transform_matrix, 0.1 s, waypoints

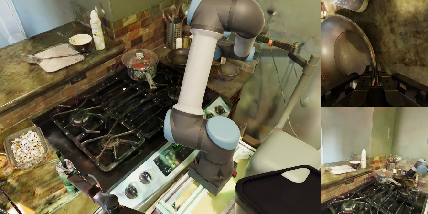R 501 482 247, -4 50 -87, 5 -87 -50, 6. Camera -534 -210 1052, 52 50 -69, 69 -72 0
matrix: 0.998 0.052 -0.037 0.501 0.063 -0.865 0.497 0.482 -0.007 -0.499 -0.867 0.247; gripper: 0.006

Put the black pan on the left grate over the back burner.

matrix: 0.997 0.058 -0.041 0.496 0.071 -0.866 0.496 0.476 -0.007 -0.497 -0.868 0.271; gripper: 0.000
